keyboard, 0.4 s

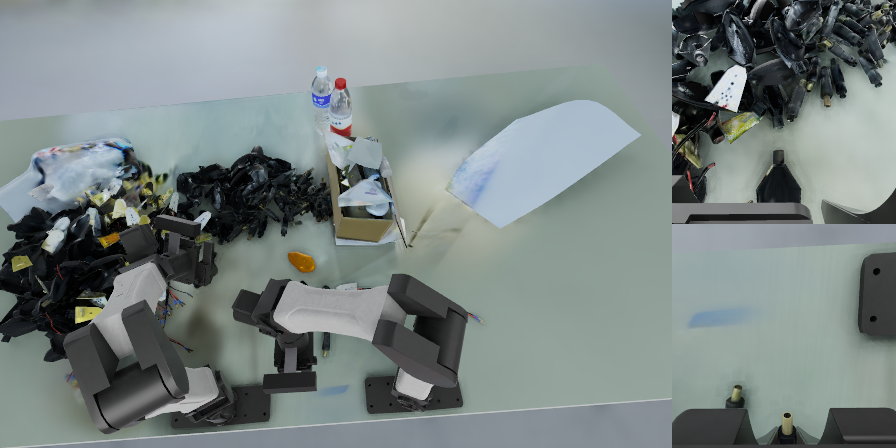R -89 804 210, 5 98 -17, -100 4 -5, 14. L -337 801 378, 22 73 65, 96 -4 -28, 64. Camera 844, -1 85 53, 100 2 0

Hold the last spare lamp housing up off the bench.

R> f9 x14 L> d1 f11 w4
